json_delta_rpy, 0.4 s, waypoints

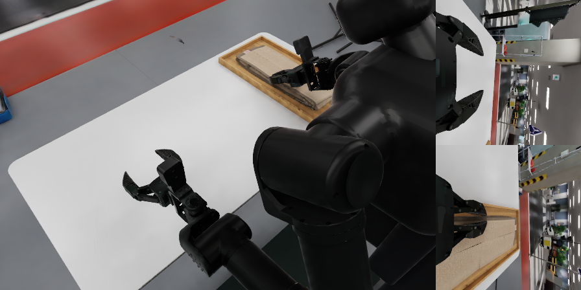R 537 -368 43, 84 -2 -55, -2 -100 0, 16. L 464 264 136, 99 2 -12, 3 -100 6, 95. Camera -110 484 853, 49 -44 -75, -66 -75 0

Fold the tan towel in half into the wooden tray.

{"right": {"position": {"x": -29.6, "y": 5.7, "z": 38.6}, "rotation": {"roll": 0.1, "pitch": -0.2, "yaw": 0.2}, "grip": 0.58}}
